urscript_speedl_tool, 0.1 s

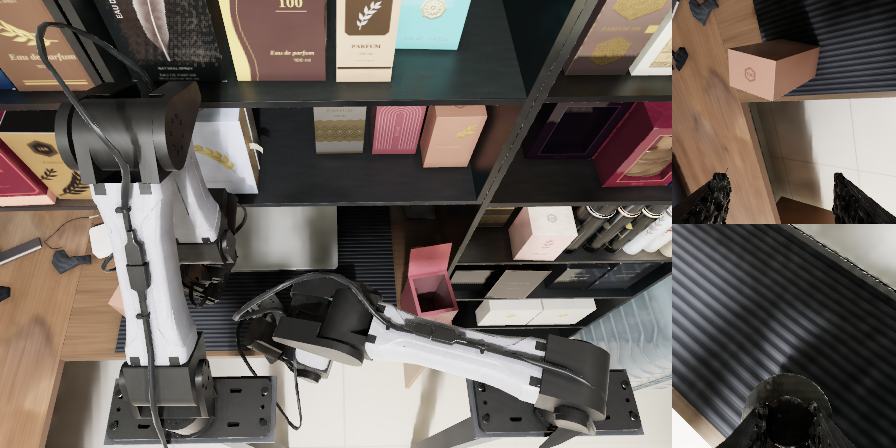R -139 1050 308, -40 74 55, 80 -2 60, 21. L -269 819 313, -51 85 10, 83 52 -21, 53. Camera 1132, 0 89 47, 100 0 0

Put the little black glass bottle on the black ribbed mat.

speedl(in_tool([-0.018, -0.003, 0.025, 0.05, -0.09, 0.00]), a=5) # right
rq_move(210) # right
speedl(in_tool([0.000, 0.000, 0.000, 0.00, 0.00, 0.00]), a=5) # left
rq_move(112) # left
